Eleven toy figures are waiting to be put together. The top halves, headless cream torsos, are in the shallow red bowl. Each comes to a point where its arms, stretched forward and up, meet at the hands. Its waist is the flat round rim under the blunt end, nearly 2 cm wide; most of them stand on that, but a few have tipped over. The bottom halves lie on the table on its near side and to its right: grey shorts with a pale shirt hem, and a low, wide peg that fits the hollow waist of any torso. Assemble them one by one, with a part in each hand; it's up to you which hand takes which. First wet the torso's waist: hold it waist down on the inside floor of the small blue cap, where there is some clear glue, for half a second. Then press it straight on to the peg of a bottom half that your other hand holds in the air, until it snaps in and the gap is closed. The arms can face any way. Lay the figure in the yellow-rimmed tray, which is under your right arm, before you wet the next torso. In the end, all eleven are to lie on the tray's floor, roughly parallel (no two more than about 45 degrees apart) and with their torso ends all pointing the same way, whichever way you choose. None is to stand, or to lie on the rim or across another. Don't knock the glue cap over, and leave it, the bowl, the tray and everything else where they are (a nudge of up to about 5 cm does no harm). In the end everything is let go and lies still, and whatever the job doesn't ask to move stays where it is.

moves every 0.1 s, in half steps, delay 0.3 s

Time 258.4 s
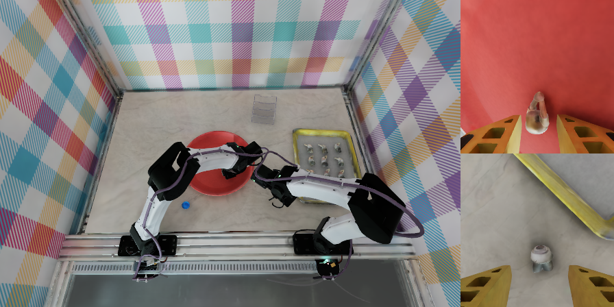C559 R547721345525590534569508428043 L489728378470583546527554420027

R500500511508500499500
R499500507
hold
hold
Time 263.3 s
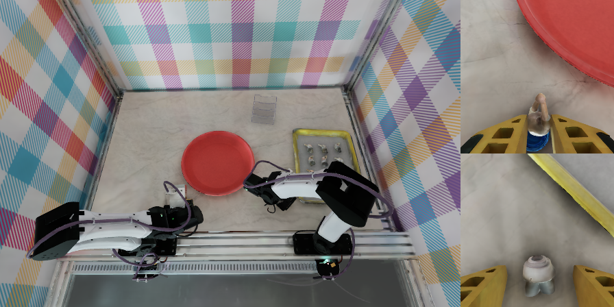C559 R548731345537585537570500429042 L453725337507570571600490500017

R500500500499500498478 L501508497
R500500500500500500478 L498508496
R494474507506500508490 L496506500
R489448514513500518490 L496506500
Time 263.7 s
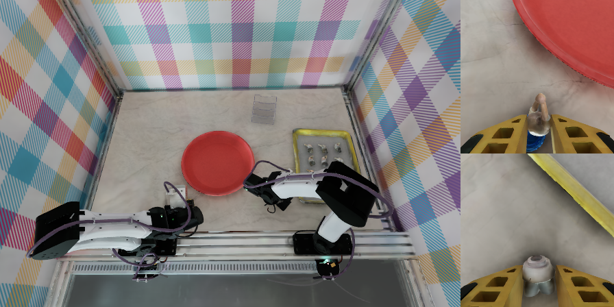C559 R548731345537585537570500429023 L454725337508569572599489499017

R476424511505480515490 L496506500
R463410510496460511490 L496506500
R442428508488428507490 L496504500
R424448505486402513490 L497502499
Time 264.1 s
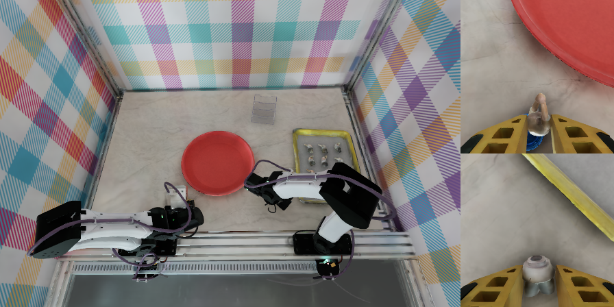C559 R548728346535585539571503429023 L455725337508569572599489499017

R399454519504392524490
R371450540523392542490
R369450545537396545490
R372444546545400543490
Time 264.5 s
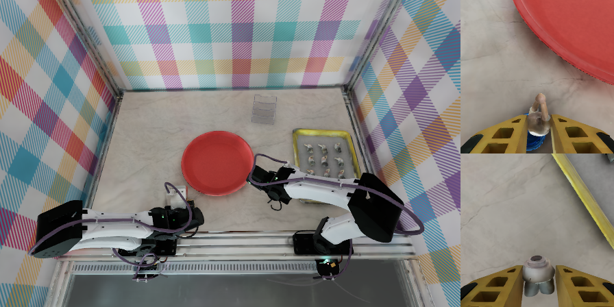C559 R542717347520588544588504452023 L454725337508569572599490499017

R380434545555404541490
R380422545564408542490
R382406544575412541490
R382390544585416543490
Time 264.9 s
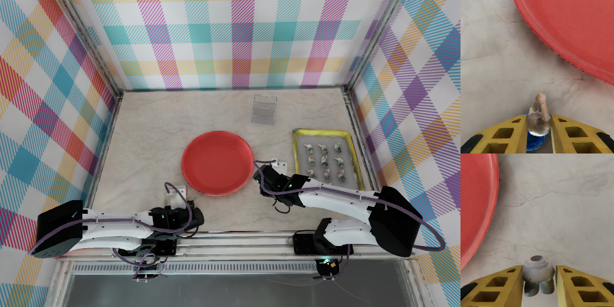C559 R531716350487584553598518497023 L454725337507569572599490499017

R387390541588426540490
R396394537589432537490
R408418530578444529490
R420438522566452521490
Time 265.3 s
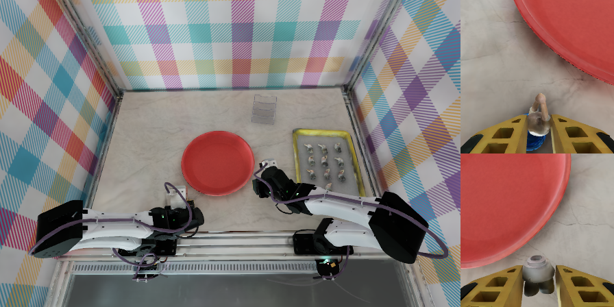C559 R521715353459569559590522537023 L454725337507569572599490500017

R429440518554462522490
R437434517545470522490
R448428512537476525490
R458426510531482526490
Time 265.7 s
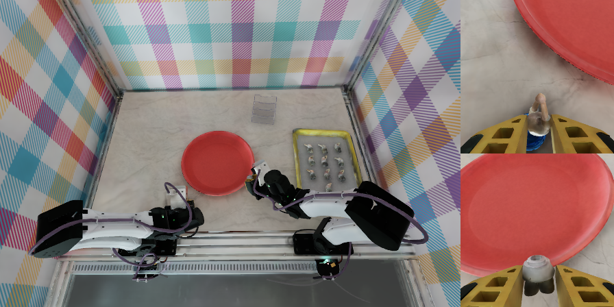C559 R513716356444555562579512561023 L454725337507569572599490499017

R463432505526484524490
R467438504520486522490
R470444502518486521490
R470444502518486521490
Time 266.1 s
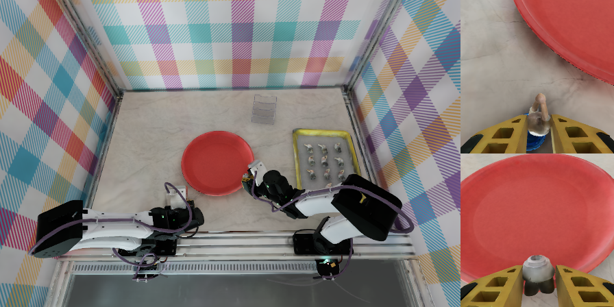C559 R510715358440549563575507566023 L454725337508569572599490499017

R473446503517488519490
R478452505516492517490
R485460506513496514490
R490466507510498513490
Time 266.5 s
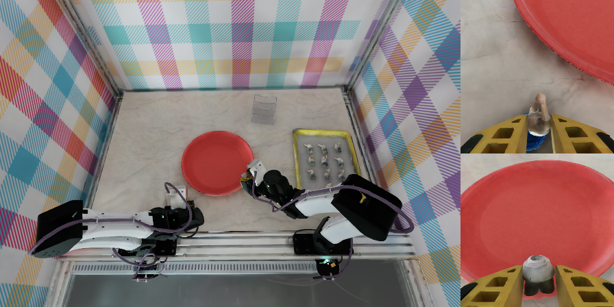C559 R508713357436546562572507569023 L454725337508569572599490499017

R496476506507500510490
R498484505505502507490
R502490504
R501496502
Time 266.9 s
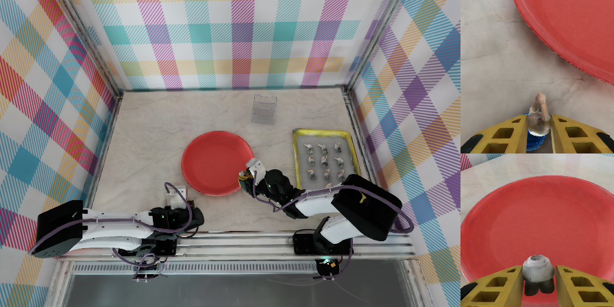C559 R506709358432540561569508572023 L454725337508569572599490499017

hold
hold
hold
L498500501
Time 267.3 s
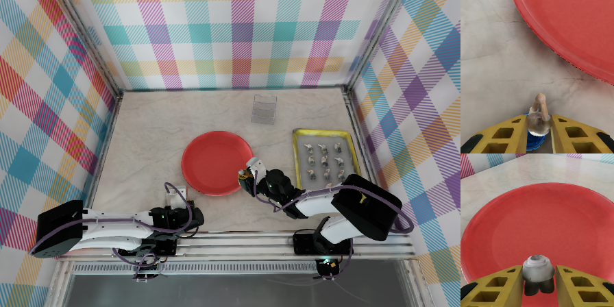C559 R506708358431538562569508572023 L454725337508569572599490499017

hold
L496500500
L494502501
L494502501
L494502501
L496502500
L496502500
L494502501
L496502500
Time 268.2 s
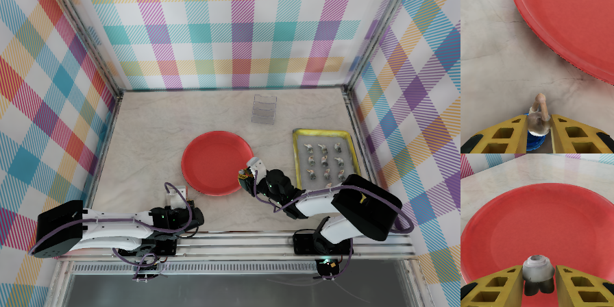C559 R506708358432537563570508571023 L454725337508569572599490499017

L495502498
L495504498
L495504498
hold
hold
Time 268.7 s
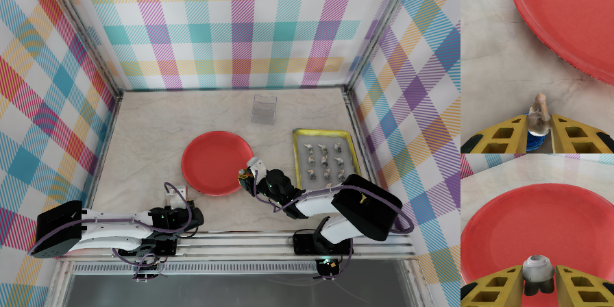C559 R506708358432537563570507571023 L454725337508569572599489499017

hold
hold
L503504497497502499490
L504506494495502498490
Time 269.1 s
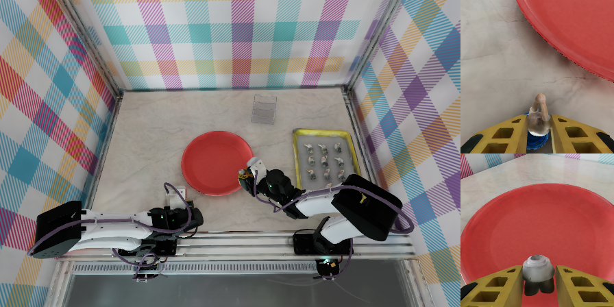C559 R506708358432537563570508571023 L454726337508569572600490499017

L504506494495502498490
L504506494
L502506495496502500490
L502506495
L502506495
L502506495
L502506495495502502490
L500506496
L498506496
L499506498497500503490
L495508498497500508490
L493510499498500510490
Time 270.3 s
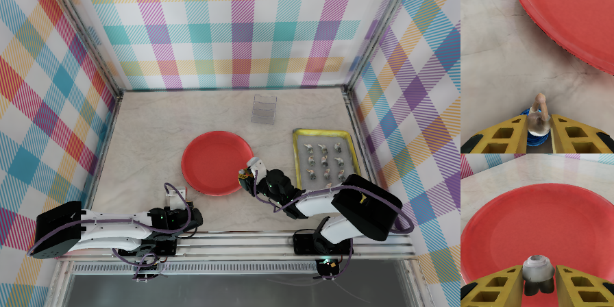C559 R506708358432537563570508571023 L454727336508571570600491498017

L491510500498500510490
L493508499498500510490
L496504500
L496504502
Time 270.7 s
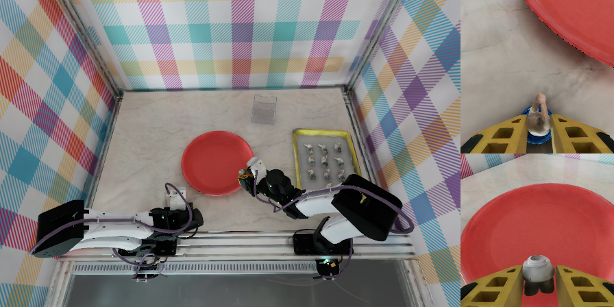C559 R506708358432537563570508571023 L453728335506572569600494498017

L498502501
hold
hold
hold
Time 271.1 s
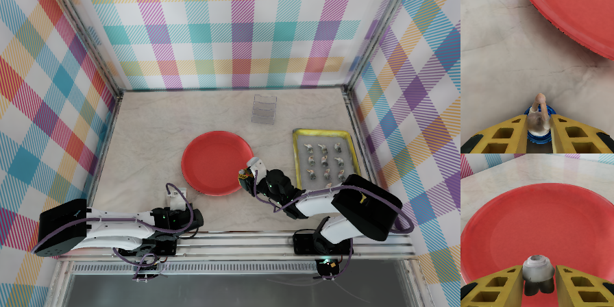C559 R506708358432538563570508571023 L452729335505572569600496498017

hold
hold
hold
hold
hold
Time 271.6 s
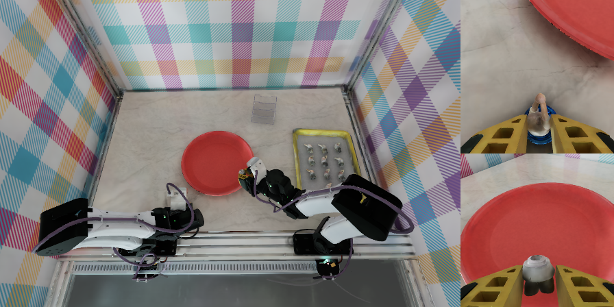C559 R506708358432538563570508571023 L452729335504572569600497498017

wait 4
L505488507503498488490
L511476515506498478490
L508454514504500481490
L510434509504502485490
L544418520493520488490
L579406539484532483490
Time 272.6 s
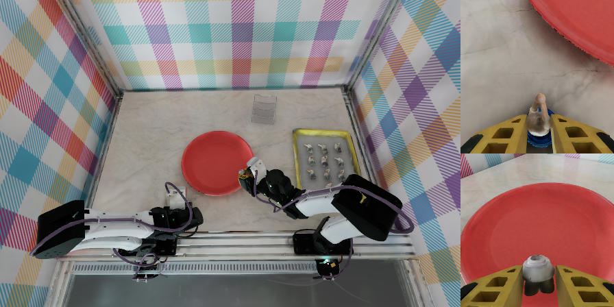C559 R506708358432538563570508571023 L452727337506572569600492499017

L638400546476566465490
L690402534470602448490
L703408539477608438490
L697398550489600431490
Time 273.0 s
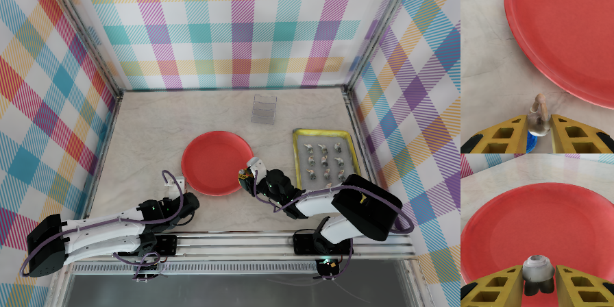C559 R506708358432538563570508571023 L457716341514574566599484497017

L683382568505582428490
L671368586518568427490
L657380579524554435490
L642396568525542443490
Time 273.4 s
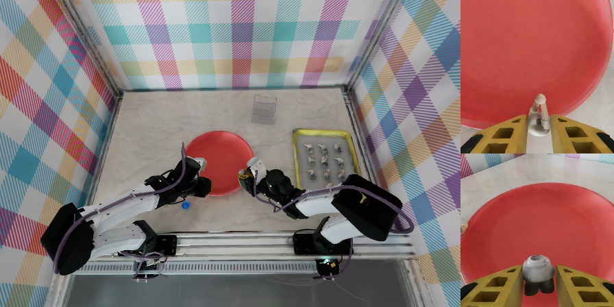C559 R506708358432538563570508571023 L477711349547580537588463469017

L604434528520530461490
L574462504516520471490
L550466495514514478490
L542464497513512479490
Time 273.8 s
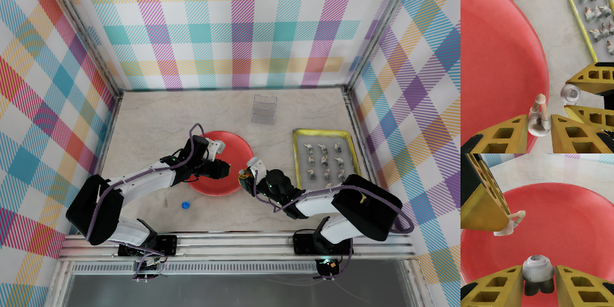C559 R506708358432538563570508571023 L496704360570567524569445454017

L532468499512508482490
L528470499510508483490
L526470499509508485490
L526470499509508485490
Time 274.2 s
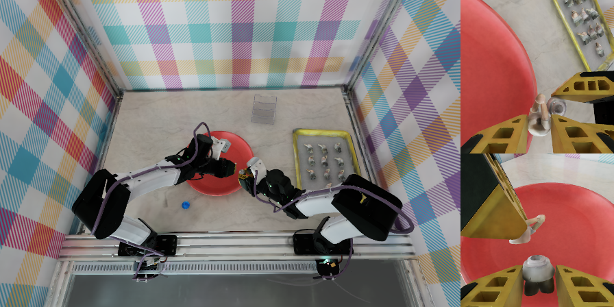C559 R506708358432538563570508571023 L500703360574564523565443450017

L524472500509506485490
L519476503508504488490
L512482503505502491490
L506490504
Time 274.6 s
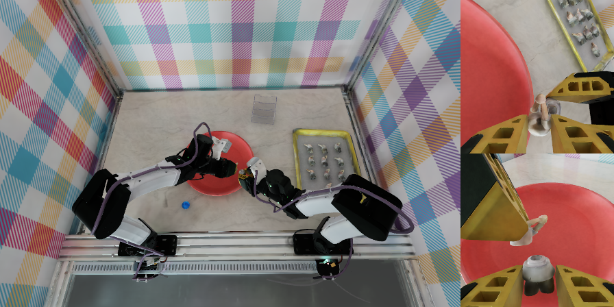C559 R506708358432538563570508571023 L502702360576561522562442448017

L501494502
hold
hold
hold
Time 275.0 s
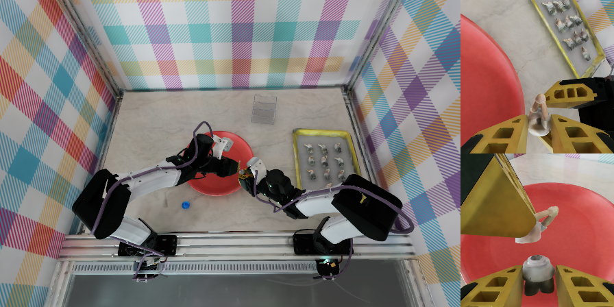C559 R506708358432538563570508571023 L504699360579557522559441445017

R499496503 L498498505503498501490
R495492504 L500496509504496500490
R492486506502500504490 L500496509
R487478510504500505490 L499496507
R482470514505500507490 L499498507
R479464518506500508490 L498500505
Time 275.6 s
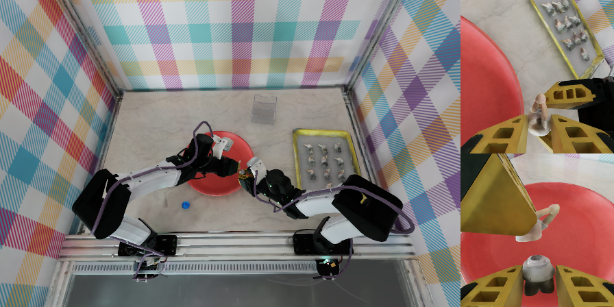C559 R506708358432538563570508571023 L504699360579557523558440445017

R475456522509500509490 L498500505
R473452523509500511490 L496500506
R467428525515500520490 L495512498498498505490
R463404530523500527490 L493524488492502508490
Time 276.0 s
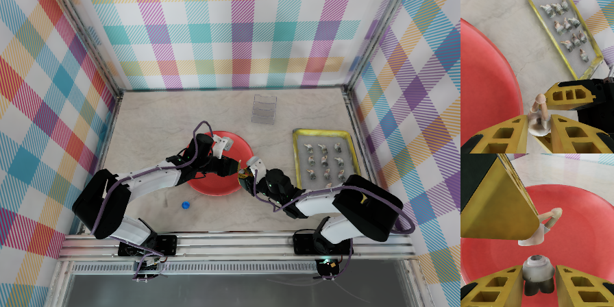C559 R505707359432537563570508571023 L504699361579556523558440445017

R465400529524500529490 L492530482491502509490
R468396527525500531490 L492536477487504510490
R468398527525498531490 L491536475487504510490
R467398525525498531490 L491536475487504510490
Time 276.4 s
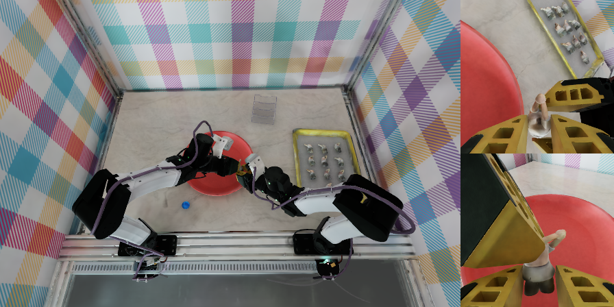C559 R504704360431534564570508571023 L504698361579556524559441444017

R480446513514498516490 L493518490493502505490
R495494502501498502490 L496502502501500502490
R495496502 L496502502
R496496500500498500490 L496504500
R496496500 L496504500
R496496500 L496504500
R496496500 L496504500
R496496500 L496504500
R496496500 L496504500
R496496502 L496502500
R496496502 L498502501
R496496502 L498502501
R496496502
R496496502
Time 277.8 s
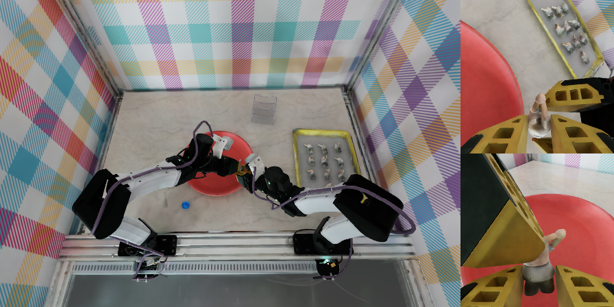C559 R504704360431534564570508571023 L504698361579556524559441444017

R496494502
R496494502
R496494502
R496494502
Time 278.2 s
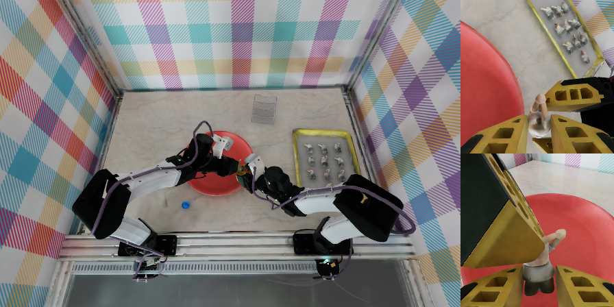C559 R504704360431535563570508571023 L504698361579556524559442444017

R497494503
R496494502
R496494502
R499494503
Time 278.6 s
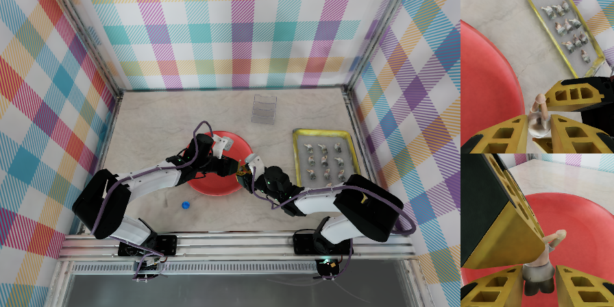C559 R504704360431535563569508572023 L504699361579556524559442444017

R498494501
R498494501
R499494503
R499494503
R498494501
R498494501
R498494501
R498494501 L500500500500498500528
R498494501 L500500500500498500528
R499496503 L498500501498498501522
hold
R504508498
R504508498
R504508500
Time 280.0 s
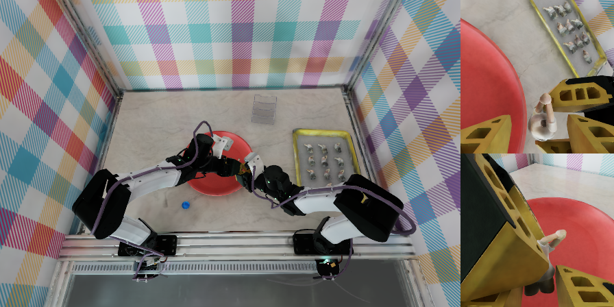C559 R503702361430533563569508572023 L504699361578557525560442444044

R504508498
R517524490 L490480507
R529542483497502497490 L480462515
R572554475481508491490 L431480487486506532500
R610562471466512482490 L384498460474512564500
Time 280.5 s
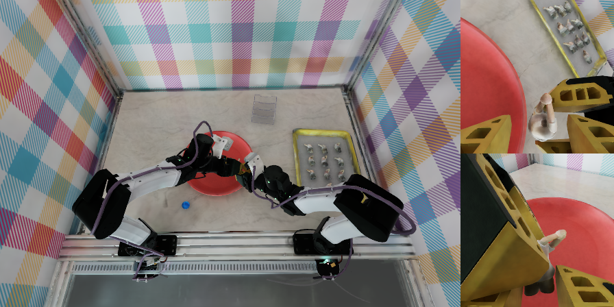C559 R503702360430533563569508572023 L504699361578557525560442445044

R665590442428522462490 L355504459476510589500
R700636403392526443490 L339516467482504607500
R702650397380532437490 L351520474484504603500
R703644401378538436490 L367522480486504596500
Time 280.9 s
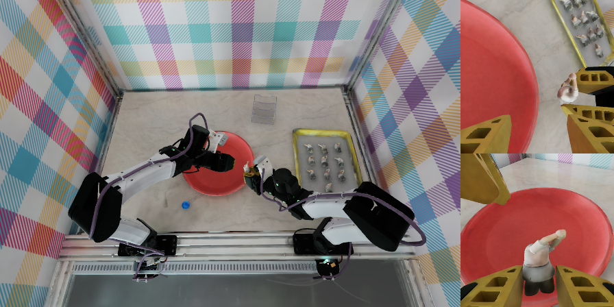C559 R514704359434536566573510568023 L495695363568570521569448449044

R704596416393544442490 L389526486485504579500
R694552429414544449490 L403522488485504566500
R680548431427540454490 L423514490490504546500
R660560431435534457490 L438510494493504534500
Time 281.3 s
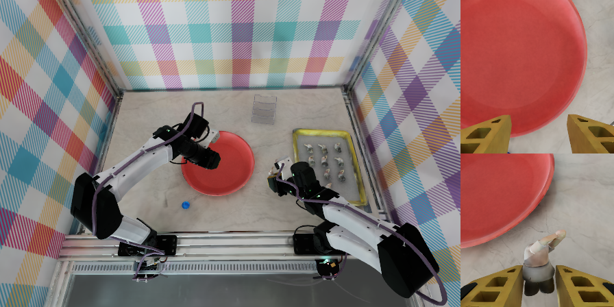C559 R539714356456568559587515547023 L478693362533593518585480451044

R627580431442528467490 L458508494494504522500
R594582436452520475490 L472508495494504516500
R549574448466508487490 L483506497496504511500
R524568455476502491490 L487506499495502509500
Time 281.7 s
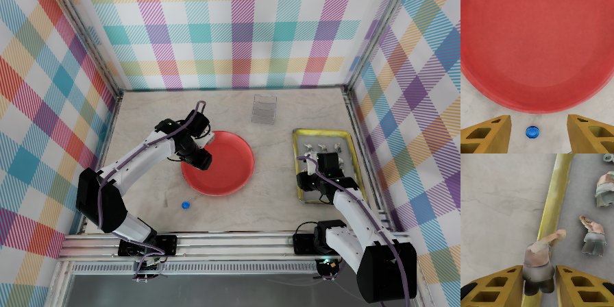C559 R568717355486587548598507517023 L469694362514598515587495451044

R509556461481498496490 L488508499495502509500
R505540467485498496490 L489508500497502508500
R506526473488500497490 L491506500496502506500
R506526469485500496490 L493504499
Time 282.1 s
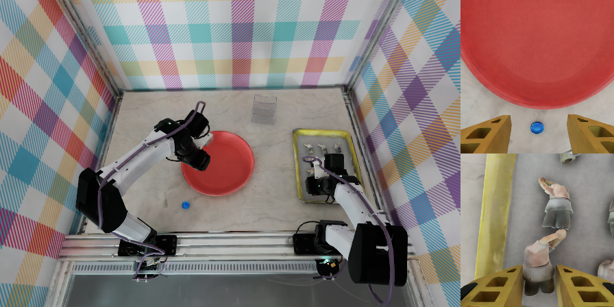C559 R576726351495593537600502509023 L467694361512598515587497450044

R504526465483500497490 L496502500
R505528463481500497490
R504524465484500498490
R502518471486500498490
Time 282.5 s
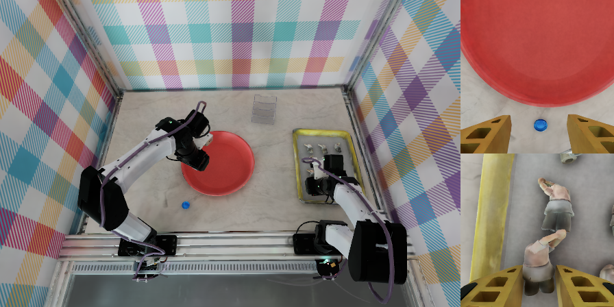C559 R576726352495592539599501510023 L466695361509599513586499450044

R501512478488502499490
R500506485491502500490
R499504492
R498500496
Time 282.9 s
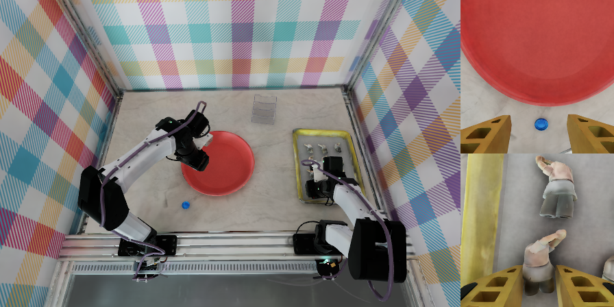C559 R577729349496594534599500510023 L466695361509599513586499449044

hold
hold
R498498501501500502520
R499498503501500502520
